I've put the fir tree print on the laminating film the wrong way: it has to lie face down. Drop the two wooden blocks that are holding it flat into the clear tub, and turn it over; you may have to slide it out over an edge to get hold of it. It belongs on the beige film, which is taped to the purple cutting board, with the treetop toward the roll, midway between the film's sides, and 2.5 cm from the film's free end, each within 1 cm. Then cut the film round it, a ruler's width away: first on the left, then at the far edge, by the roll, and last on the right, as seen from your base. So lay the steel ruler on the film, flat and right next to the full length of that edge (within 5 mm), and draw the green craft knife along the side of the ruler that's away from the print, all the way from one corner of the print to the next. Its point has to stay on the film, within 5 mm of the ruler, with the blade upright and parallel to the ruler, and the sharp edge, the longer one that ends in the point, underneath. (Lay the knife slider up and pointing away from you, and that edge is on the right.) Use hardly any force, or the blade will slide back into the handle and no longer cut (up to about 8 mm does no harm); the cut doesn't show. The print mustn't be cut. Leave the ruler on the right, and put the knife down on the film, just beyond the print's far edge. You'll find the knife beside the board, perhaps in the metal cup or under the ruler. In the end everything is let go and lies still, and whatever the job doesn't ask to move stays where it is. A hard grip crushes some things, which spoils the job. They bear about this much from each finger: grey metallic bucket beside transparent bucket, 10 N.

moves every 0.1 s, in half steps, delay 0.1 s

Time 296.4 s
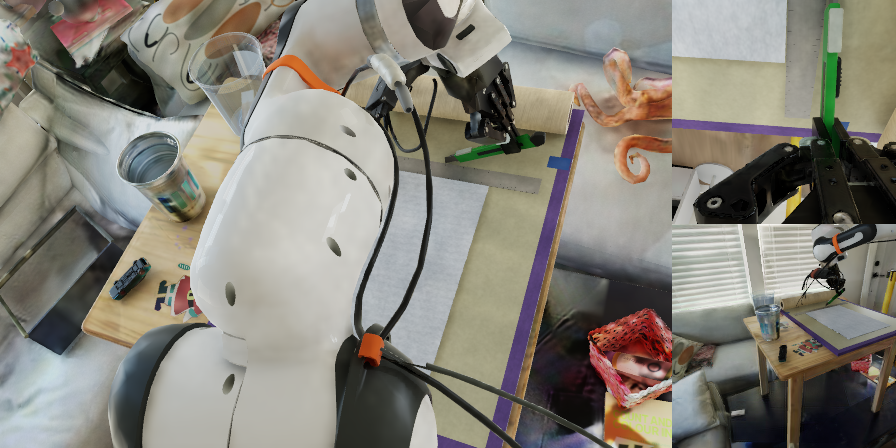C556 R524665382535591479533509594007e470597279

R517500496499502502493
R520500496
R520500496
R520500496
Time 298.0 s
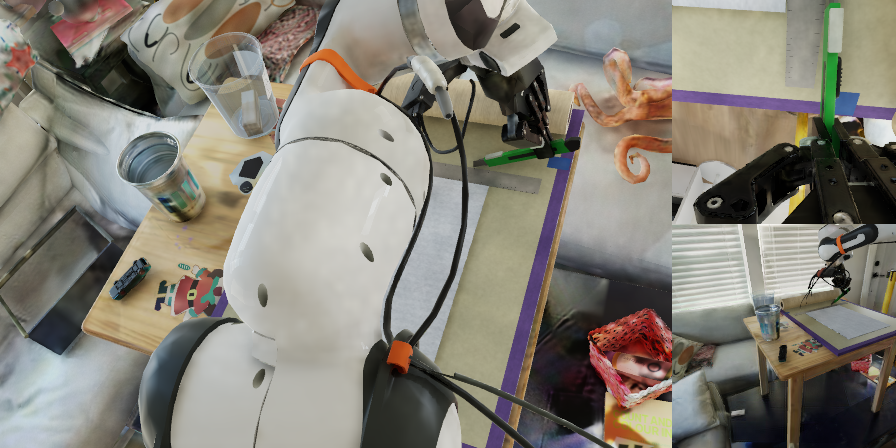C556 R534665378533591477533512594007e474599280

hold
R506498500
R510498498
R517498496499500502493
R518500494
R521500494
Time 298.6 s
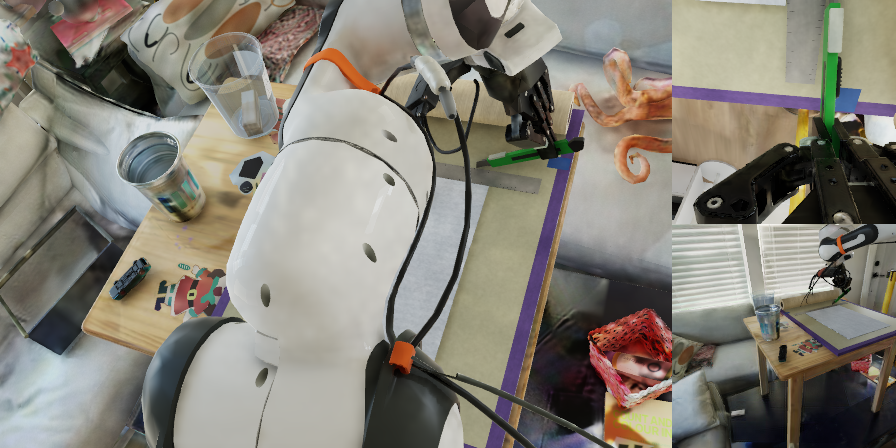C556 R535665378533591476533512594007e474599280

R520500496
R520500496499500502493
R518500494
R518500494
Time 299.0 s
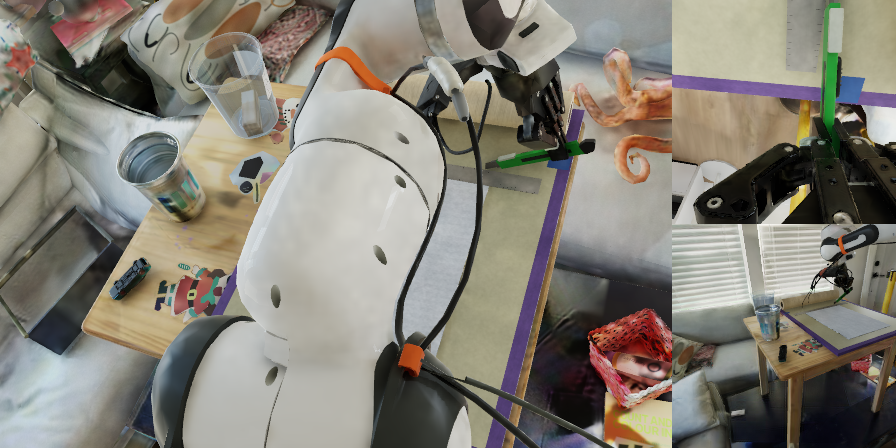C556 R539665377532591476533513593007e476600280

R520500496
R520500496499500502493
R520500496
R520500496
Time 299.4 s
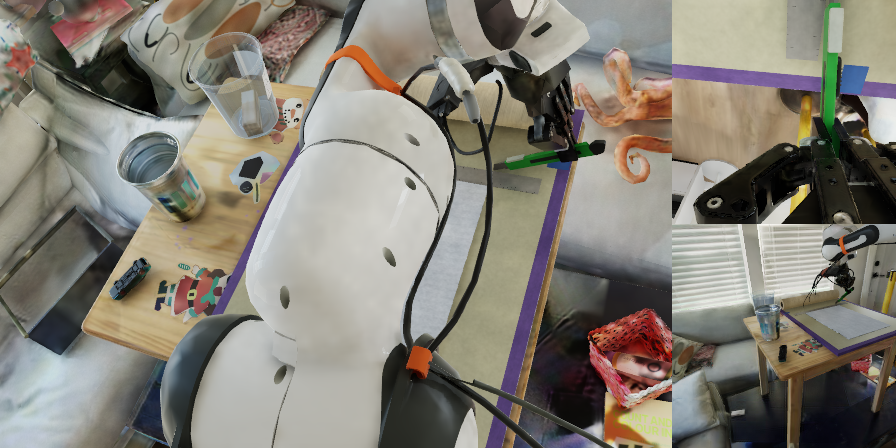C556 R541665376532591475533514593007e477601281

R520500496499500502493
R514500496
R513494498
R510490498
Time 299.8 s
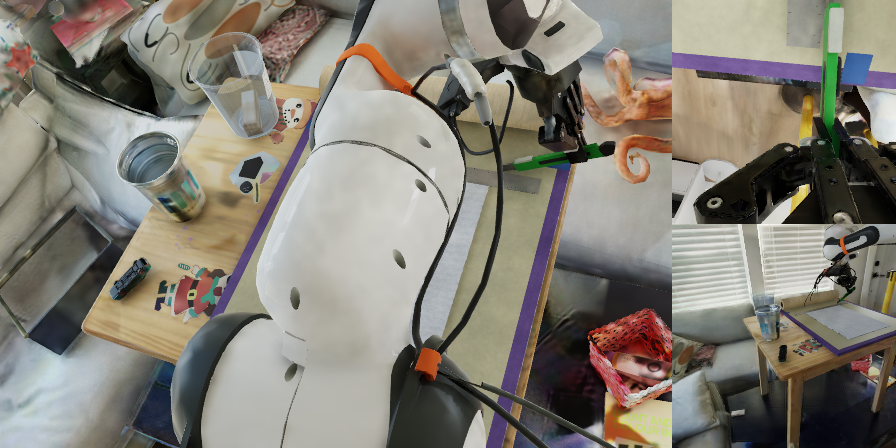C556 R544665375531591474533515593007e478602281

R510484498
R507486498
R506482500
R506482500
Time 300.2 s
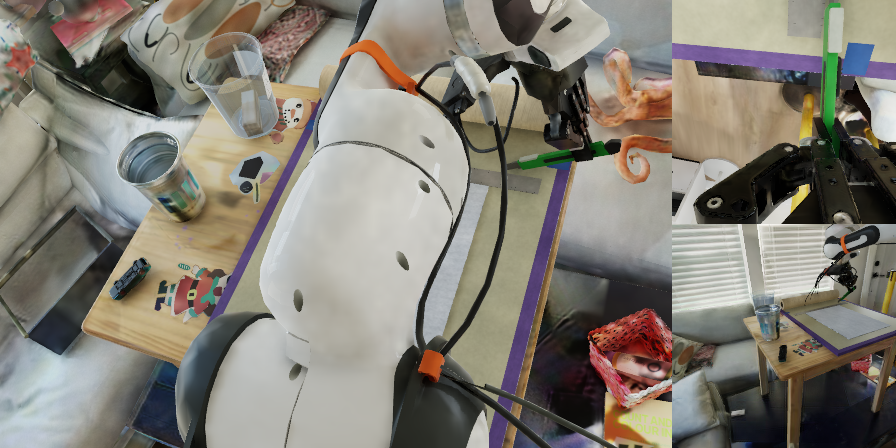C556 R545664375531591474533515593007e478602281

R504480498
R504478501
R503480500
R503486500
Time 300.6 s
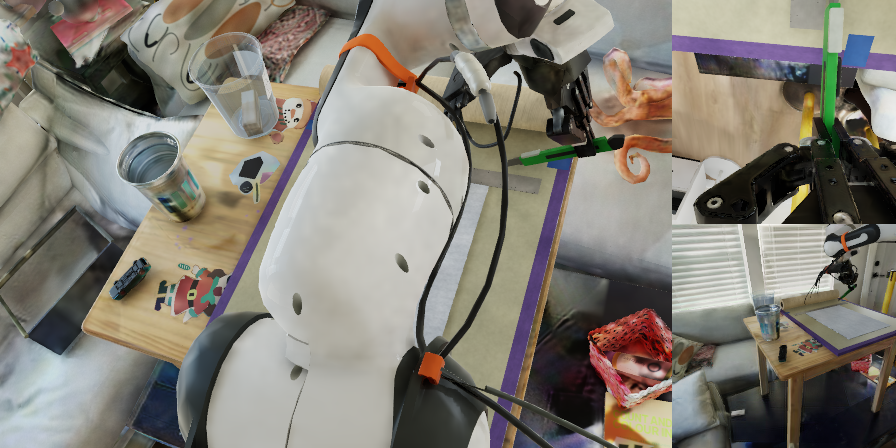C556 R545661374531591474533515593007e478602281

R502492501
R502496501
hold
hold
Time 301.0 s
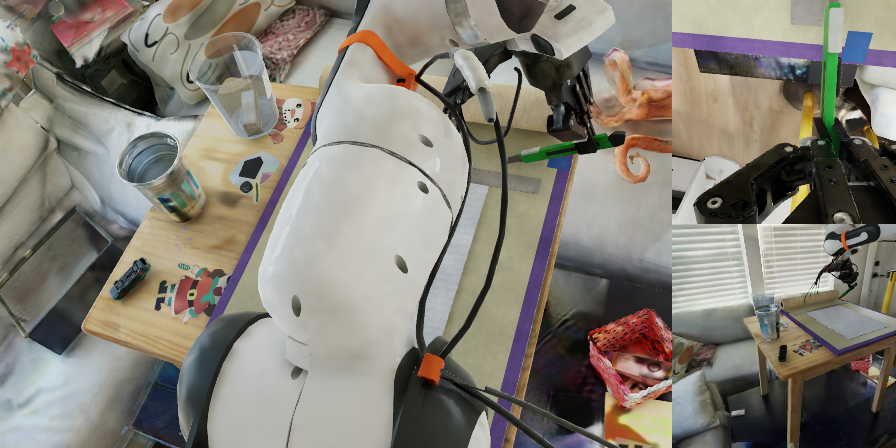C556 R545660374531591474533515593007e479602281

R503496500
hold
hold
hold
hold
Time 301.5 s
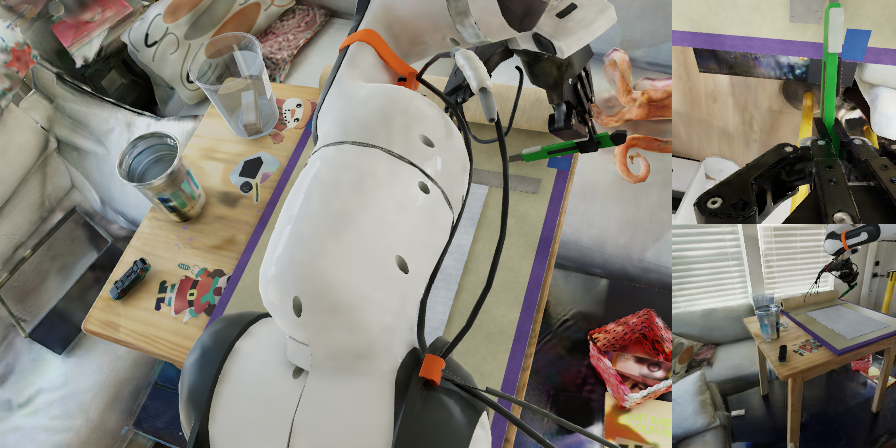C556 R546660375531591474533515593007e479603281

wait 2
R478504510505504504493
R457508519508508509493
R434512530514514512493
R418514537515518513493
R424512532515518510493
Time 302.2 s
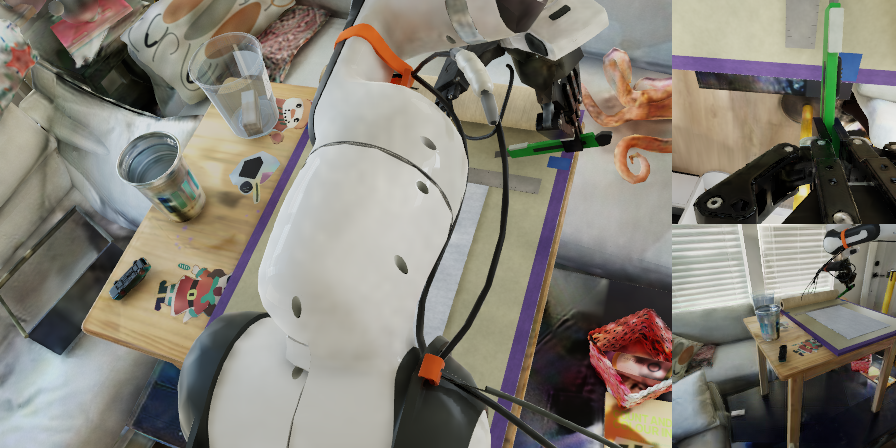C556 R539661378524594478536513593007e478603282

R422514535515518510493
R419514535516520512493
R428512531516518512493
R424514535518518510493
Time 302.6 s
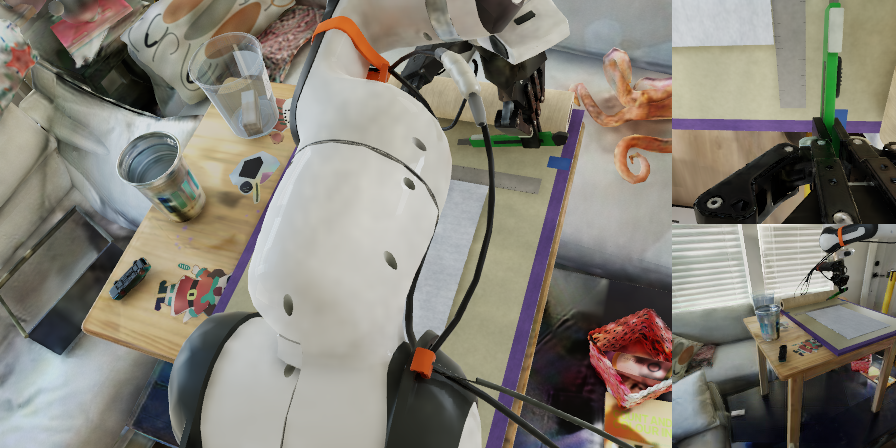C556 R527663383516597482542510590007e477602282

R419516535519520511493
R427516529518518510493
R420514528519520511493
R415514527518520513493
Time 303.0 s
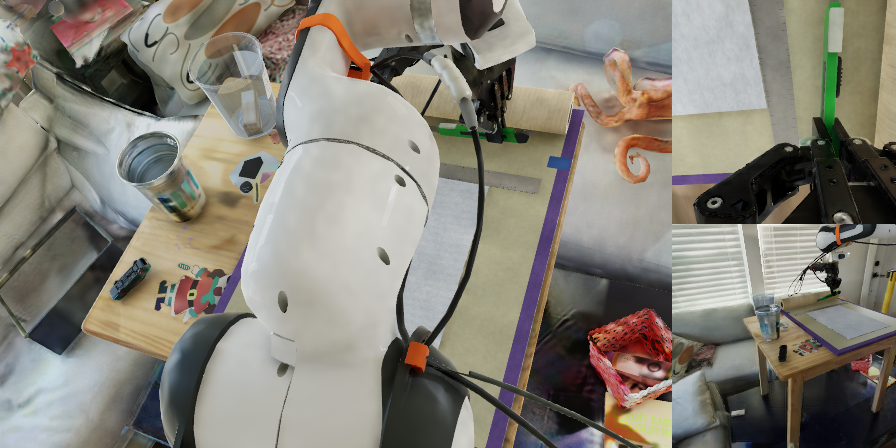C556 R518666388509599488547506588007e476602282

R423510521516520512493
R426512518515518510493
R433514516516518509493
R439514513515516507493
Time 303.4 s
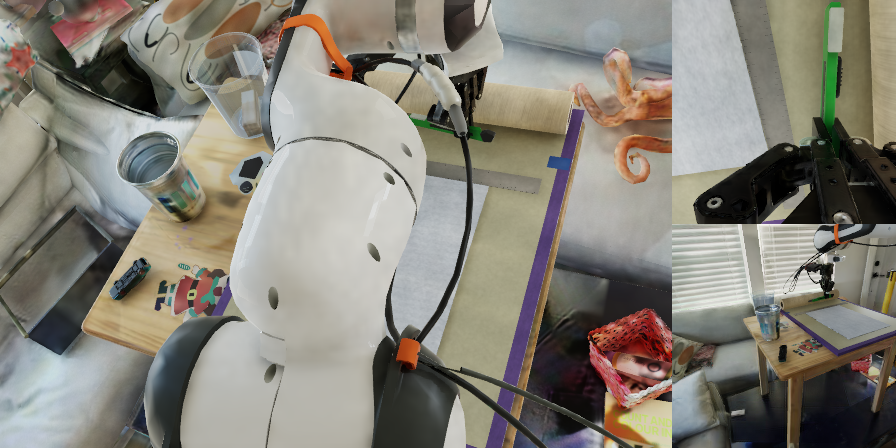C556 R507668394501600496553503585007e474600281

R449520506510514506493
R460522500507512504493
R471520496506510502493
R480518493506510500493
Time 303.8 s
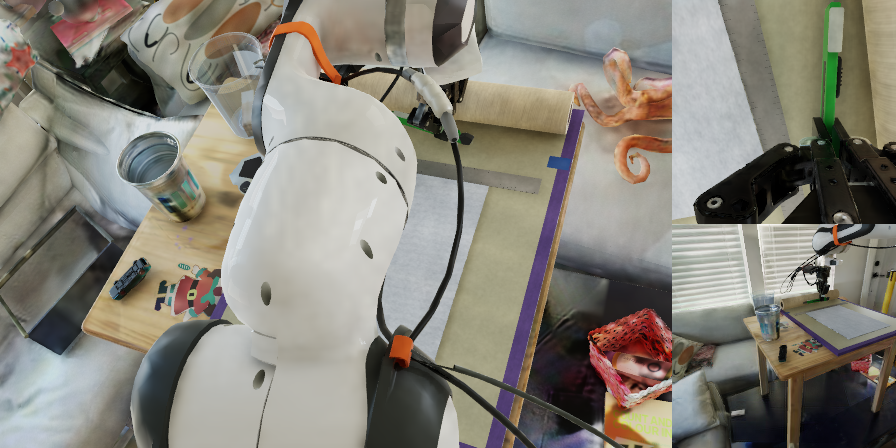C556 R502671396497600499556502583007e473599280

R484518491506508500493
R487514491504506498493
R487512491503506500493
R487512491503506500493
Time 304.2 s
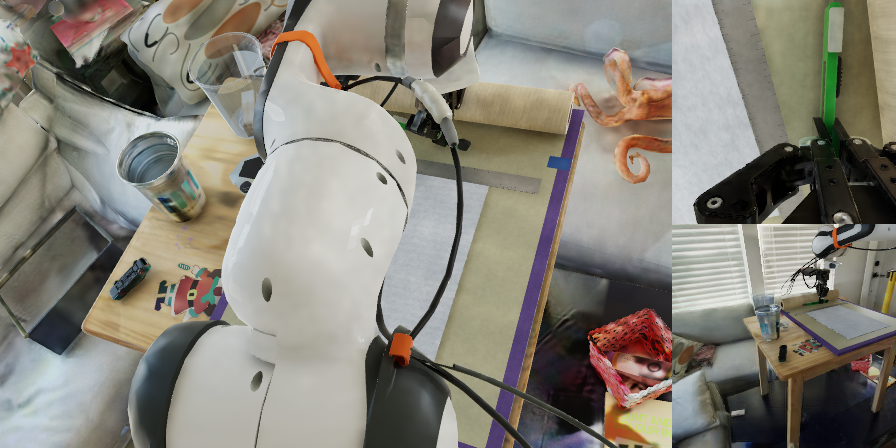C556 R501673396497600500557502582007e473598280

R488510492504506498493
R490510494504506498493
R490508494504506498493
R488506492504506498493
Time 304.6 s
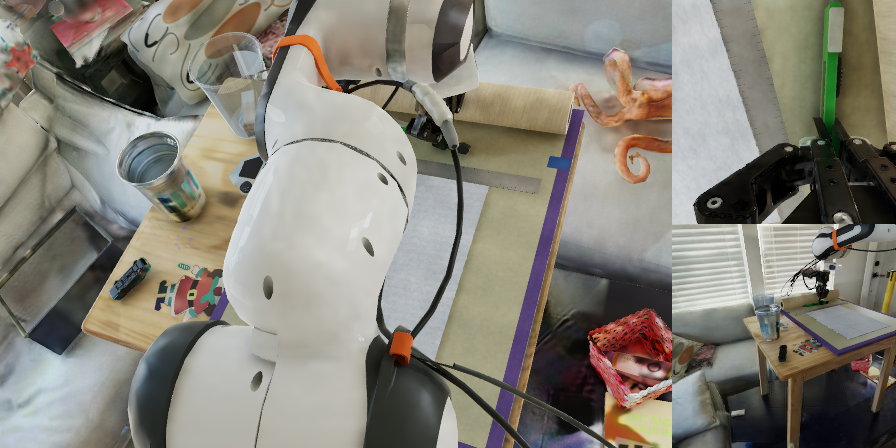C556 R501675396497600500557502582007e473598280

R490502494504506498493
R488502492504506498493
R488502492504506498493
R488502492503506500493
